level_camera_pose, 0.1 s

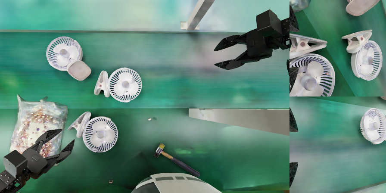R 287 588 187, -55 84 -3, 3 6 100, 51. L -279 654 -109, 44 74 51, 80 -6 -60, 59. Camera 782, 3 100 7, 100 -3 0
R572647297445584497503506600051 L430663223544574551580494440059

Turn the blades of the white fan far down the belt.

R572647297445584497503506600052 L430664223543574552581494441060
